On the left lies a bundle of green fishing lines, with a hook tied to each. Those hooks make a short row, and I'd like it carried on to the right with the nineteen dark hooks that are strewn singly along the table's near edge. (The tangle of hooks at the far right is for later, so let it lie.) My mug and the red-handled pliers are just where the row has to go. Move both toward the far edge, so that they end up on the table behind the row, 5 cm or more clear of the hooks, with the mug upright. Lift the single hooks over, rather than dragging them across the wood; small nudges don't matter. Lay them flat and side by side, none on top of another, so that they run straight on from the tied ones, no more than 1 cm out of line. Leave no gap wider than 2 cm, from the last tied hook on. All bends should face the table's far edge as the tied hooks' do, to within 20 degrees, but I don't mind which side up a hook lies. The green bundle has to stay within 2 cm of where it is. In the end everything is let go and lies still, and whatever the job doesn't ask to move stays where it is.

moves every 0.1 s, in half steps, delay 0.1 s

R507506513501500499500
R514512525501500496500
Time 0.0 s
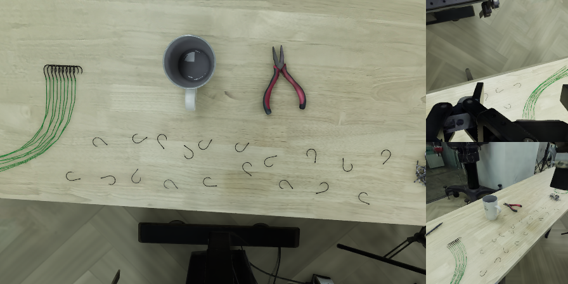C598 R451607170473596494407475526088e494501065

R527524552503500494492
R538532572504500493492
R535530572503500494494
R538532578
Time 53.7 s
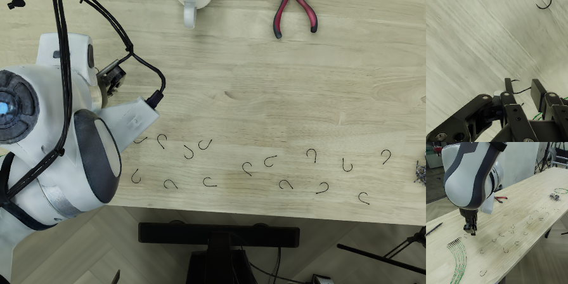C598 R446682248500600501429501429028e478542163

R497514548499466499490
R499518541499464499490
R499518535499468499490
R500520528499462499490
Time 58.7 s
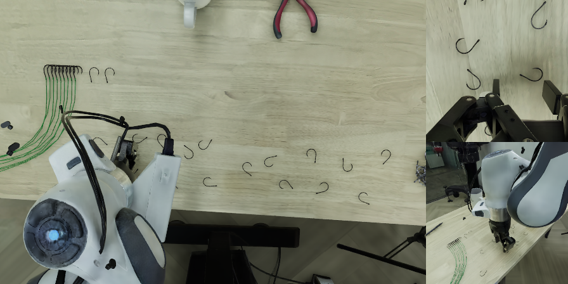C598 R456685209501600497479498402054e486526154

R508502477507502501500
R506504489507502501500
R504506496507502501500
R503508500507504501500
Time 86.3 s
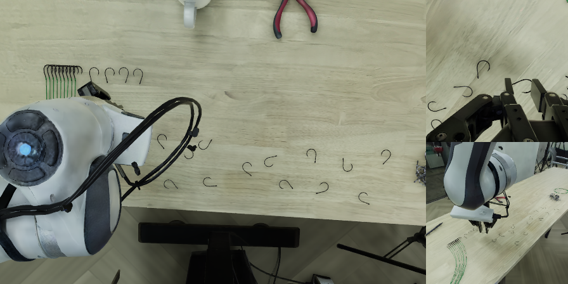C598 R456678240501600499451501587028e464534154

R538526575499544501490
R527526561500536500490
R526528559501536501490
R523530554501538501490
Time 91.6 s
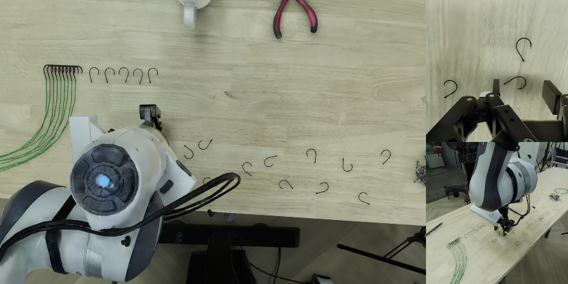C598 R469685225499600496495504600054e465532152

R507510499507478499500
R506514503507476499500
R506512506507478499500
R507514507507484499500
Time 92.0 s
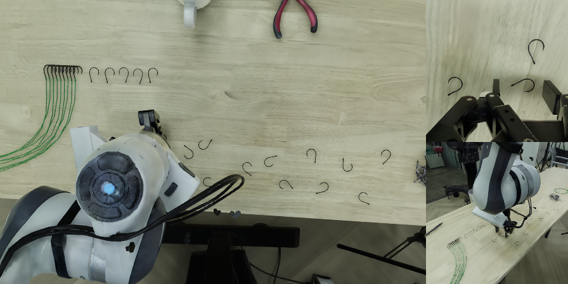C598 R469686223499600496487504599054e466531152

R508514508506490497500
R508514508506492497500
R507514510507492496500
R507516510507492496500
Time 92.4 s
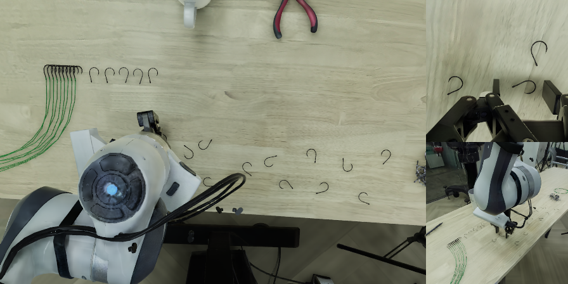C598 R469686223498600496485504599054e466532153

R508516511507494496500
R510516510506494497500
R510514510506494497500
R508514511506494497500
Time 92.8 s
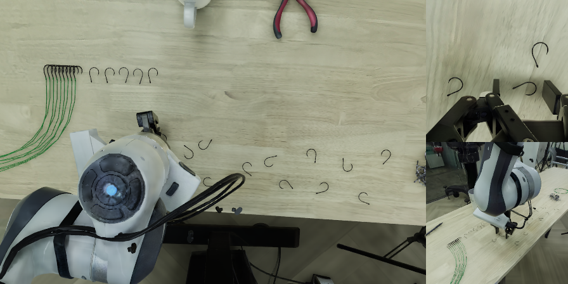C598 R469687223498600496485504599054e466532153

R508512511507494496500
R507512513507494496500
R507512510504494496500
R506510506
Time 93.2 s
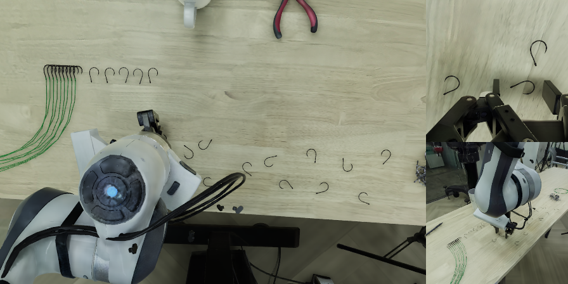C598 R470688224499600498483502598054e466532153

R504504504
R501500504
R499498504
R499498504
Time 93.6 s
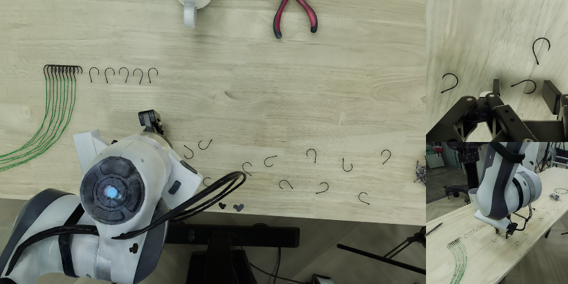C598 R470689224500600499482501598054e466533154

R497498503
R497498503
hold
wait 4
R499500499500502500460
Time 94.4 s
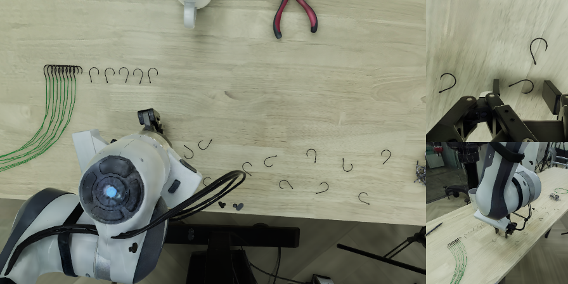C598 R470688225500600499481501598054e466533154

R500500500500502500460
R500500500500502500460
R500500500500502500460
R500500497499502501468
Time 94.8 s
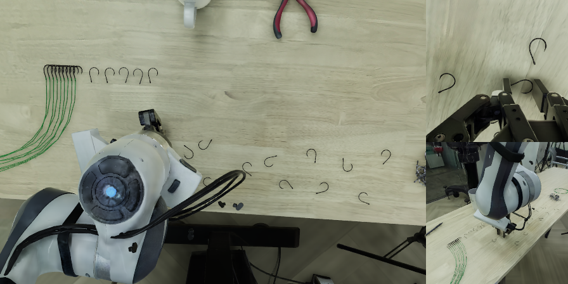C598 R470688225500600499481501598028e466533154

R501502496499502501472
R500502497499502501472
R500500497499502501472
hold
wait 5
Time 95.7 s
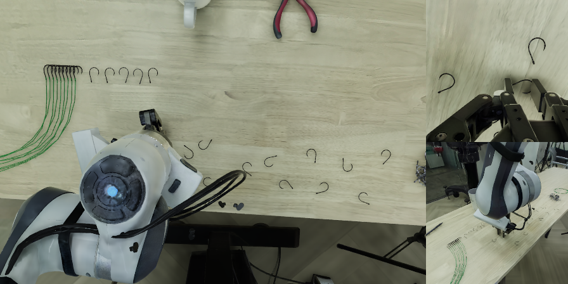C598 R470688225500600499482501598028e467533154

hold
R500486497
R500470500
R503458528500508500490
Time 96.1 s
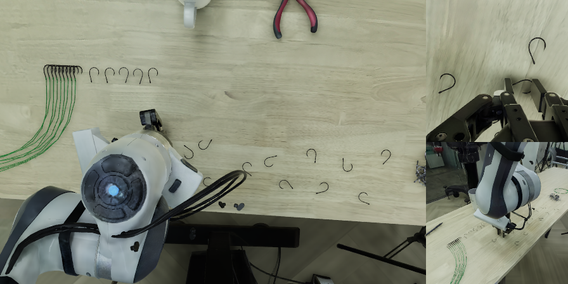C598 R470688225499600498483502598028e467533154

R506448559501518499490
R506452559503516497490
R504464575503518497490
R504478583501518496490
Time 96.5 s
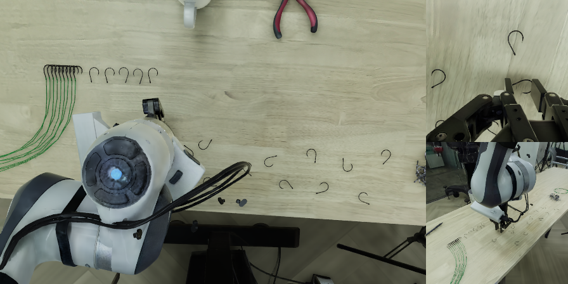C598 R471683232497600498492502600028e468533154

R506488591503518494490
R510500600501520493490
R511510596501522493490
R511514588501520493490
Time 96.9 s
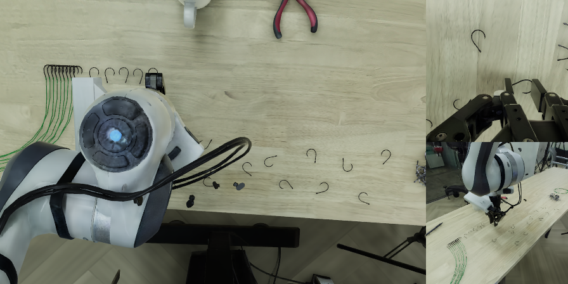C598 R471680243497600498504502600028e467536156

R510518578501518493490
R509520568503518494490
R506518559503516494490
R504516549503514494490
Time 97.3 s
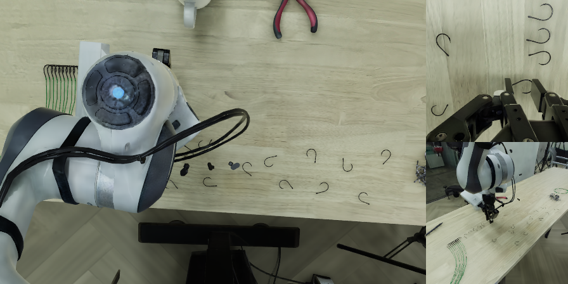C598 R473682251498600498514503599028e467542160

R501516538503516494490
R499518530503516497490
R497520523503518497490
R499516518503514497490
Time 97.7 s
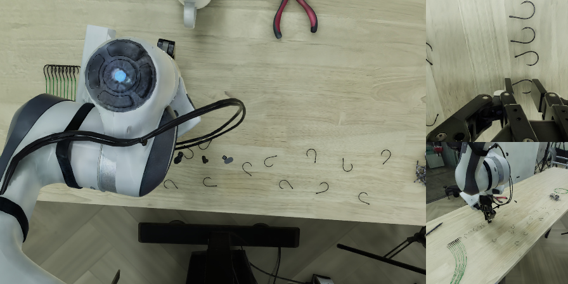C598 R473685253498600498523503597028e467546161

R500512517501508496490
R501508518503504494490
R500506517
R500504517
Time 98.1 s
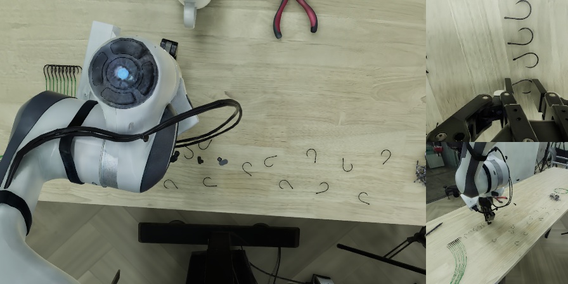C598 R473687254498600497527503596028e466548162

R499502516
R499502516
R499500516
R499500516
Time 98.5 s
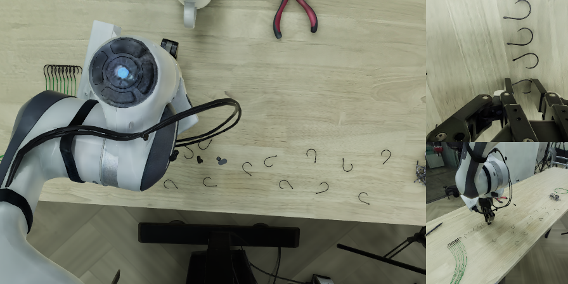C598 R473687254498600497528503596028e466549162

R499500513
R499502510
R499502504
hold
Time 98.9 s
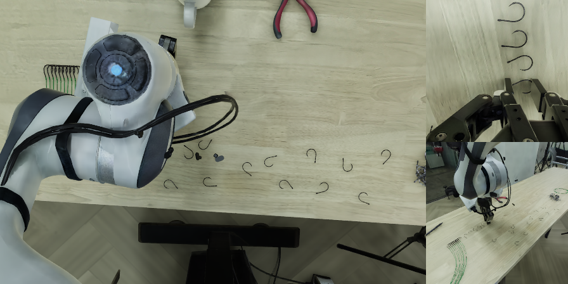C598 R473687255500600499527501596028e465550162

hold
hold
hold
hold
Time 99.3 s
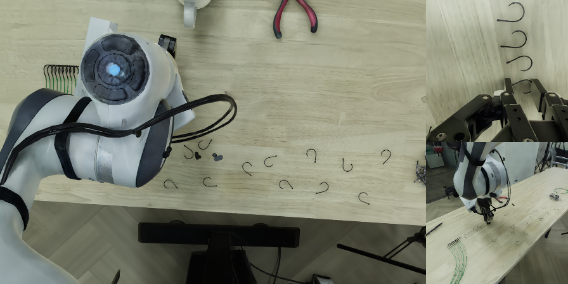C598 R473687255500600499527501596028e465550162

R500500500501500501526
R500500500501500501526
R500488500501500501526
R501478499501498501519
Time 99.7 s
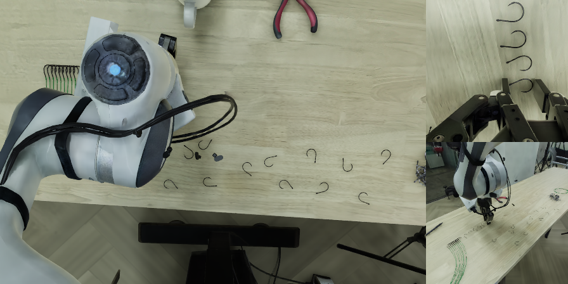C598 R473687255500600499527501596044e465550162

R500468480501484501510
R500458460501468501500
R501460428499456501500
R503464401499450501500
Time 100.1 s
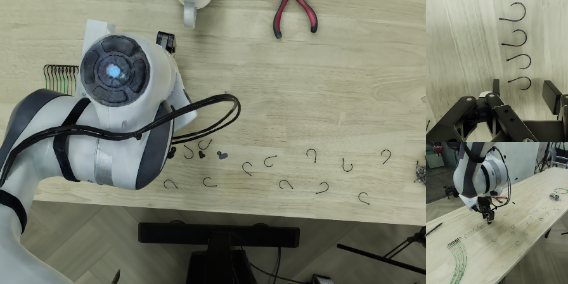C598 R473685254500600499518501598054e465547161

R500472407500460500500
R497476398500458500500
R497478390500456500500
R497480401500460500500
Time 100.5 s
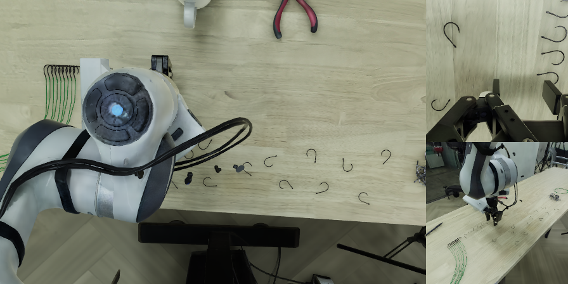C598 R474684243500600499499501600054e466539157

R498480394500458500500
R498478391500456500500
R498478402500460500500
R498478397500458503500
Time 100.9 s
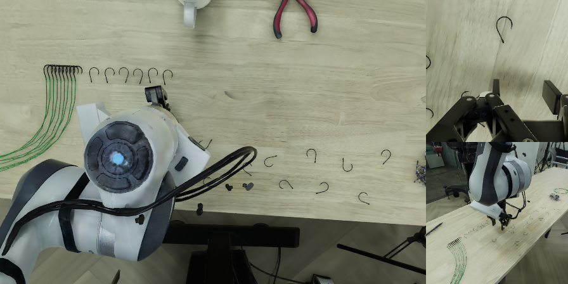C598 R474684231501600498481502598054e467533154

R498476394501454501500
R500478409501460501500
R500478407501456501500
R500480409500452503500
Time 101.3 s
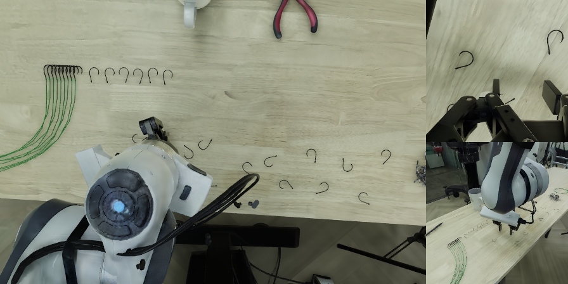C598 R474684219501600498464502593054e468528151

R500480426500460503500
R501484431501458501500
R500486438503458503500
R499488445503462503500
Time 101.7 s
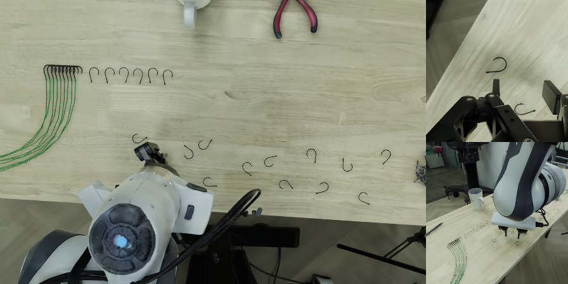C598 R474684210501600498447502585054e471525149

R499494453503460503500
R499498462501458501500
R499500467501460501500
R499496476501470501500
